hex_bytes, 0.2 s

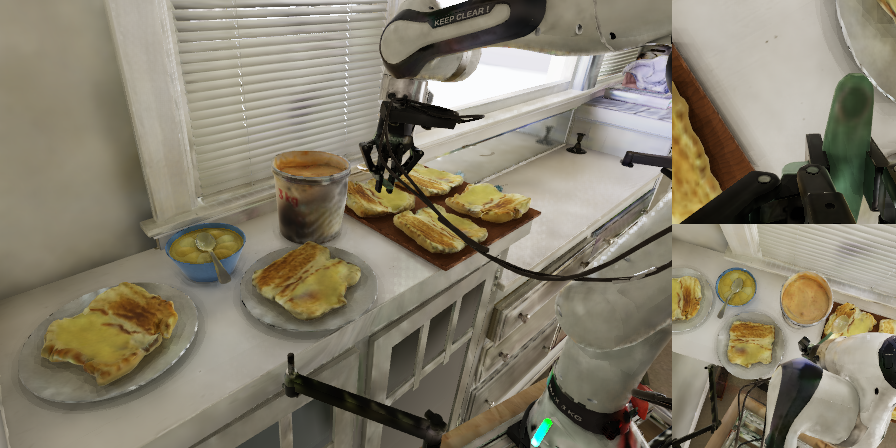R 107 377 806, -13 98 -14, -97 -15 -17, 21. Camera 543, 1 50 86, 100 -2 0

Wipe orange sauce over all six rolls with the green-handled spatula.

A2B8BE61781A82282BFFE
